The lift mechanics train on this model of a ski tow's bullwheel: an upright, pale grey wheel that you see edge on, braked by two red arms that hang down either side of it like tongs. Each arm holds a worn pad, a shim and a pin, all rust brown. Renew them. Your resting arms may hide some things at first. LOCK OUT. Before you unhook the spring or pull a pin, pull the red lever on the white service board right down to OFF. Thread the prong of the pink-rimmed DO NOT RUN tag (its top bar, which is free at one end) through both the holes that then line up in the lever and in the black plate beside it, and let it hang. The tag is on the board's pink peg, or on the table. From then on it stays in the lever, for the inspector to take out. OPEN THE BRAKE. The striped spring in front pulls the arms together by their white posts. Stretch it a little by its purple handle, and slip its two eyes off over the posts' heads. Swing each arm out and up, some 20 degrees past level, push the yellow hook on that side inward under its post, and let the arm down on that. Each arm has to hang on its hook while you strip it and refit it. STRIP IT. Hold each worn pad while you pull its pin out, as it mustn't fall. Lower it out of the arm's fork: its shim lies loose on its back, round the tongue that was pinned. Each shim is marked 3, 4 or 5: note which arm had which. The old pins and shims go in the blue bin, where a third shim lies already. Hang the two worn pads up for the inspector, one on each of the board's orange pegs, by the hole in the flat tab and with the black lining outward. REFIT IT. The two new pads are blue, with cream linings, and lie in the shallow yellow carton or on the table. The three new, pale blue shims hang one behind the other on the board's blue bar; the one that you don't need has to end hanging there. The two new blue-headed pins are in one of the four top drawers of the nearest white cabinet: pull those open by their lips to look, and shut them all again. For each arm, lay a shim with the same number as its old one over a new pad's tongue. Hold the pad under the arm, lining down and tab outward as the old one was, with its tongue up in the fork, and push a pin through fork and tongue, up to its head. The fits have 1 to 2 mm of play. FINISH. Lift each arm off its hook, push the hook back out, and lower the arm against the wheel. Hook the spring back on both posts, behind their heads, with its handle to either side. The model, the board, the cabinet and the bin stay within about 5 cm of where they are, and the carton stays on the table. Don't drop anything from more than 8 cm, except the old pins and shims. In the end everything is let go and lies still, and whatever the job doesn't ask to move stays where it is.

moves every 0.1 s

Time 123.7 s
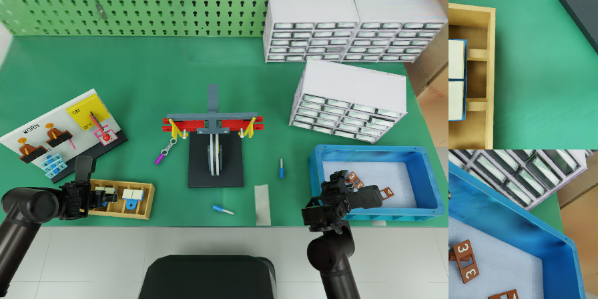C565 R594711320559553562541546421039e576692202 L395742312502594534600500492080e376664224

L500501500500500500460
L500501500500500500460
L500500500500500500460
L500500500500500500460
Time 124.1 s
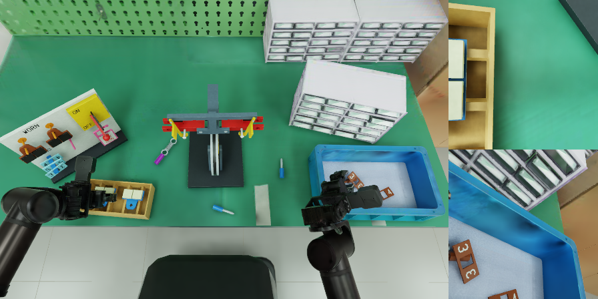C565 R594711320559553562541546421039e576692202 L395742313502594534600500492070e376664224

hold
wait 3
R495500498502500506481 L500490500
R489500495505499512481 L500480500
R480498491511500523487 L499467502
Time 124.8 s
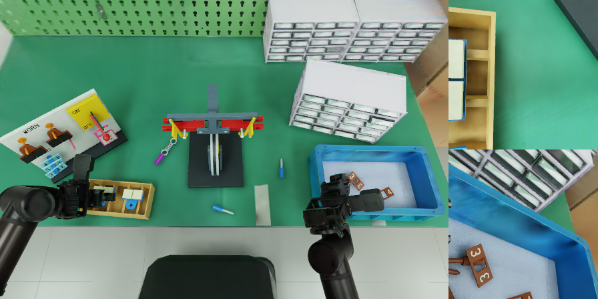C565 R590711319550557565535556425022e575692199 L396737312503594533600500493070e375663224

R473498488514500532500 L499460502
R470498485514501535500e490496469 L503463503502500499490
R470497484514502535500e494493469 L508469503503500497490e490483498
R467497484514501535500 L525479500504501491490e492488493
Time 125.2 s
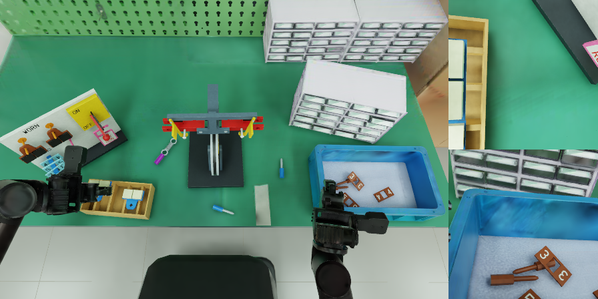C565 R578710315523560577504578438020e571691189 L398724313506593535600497493070e372658224

R465497483513502535500 L538487498505502487490
R465497482512504535500 L554492495506503482490
R463497482511504536500e488487467 L561490497507503479490
R460497481510505536500e491485468 L563490496507503478490
